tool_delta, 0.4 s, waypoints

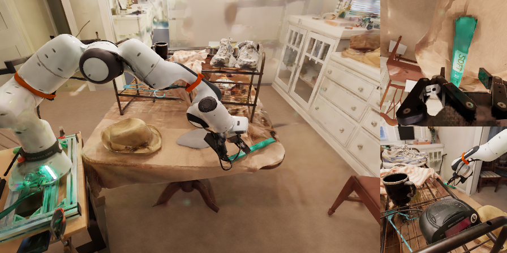R 246 615 713, 54 80 25, -42 0 91, 66. Camera 675, 0 57 82, 100 0 0

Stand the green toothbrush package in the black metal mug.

R496500548498500499501
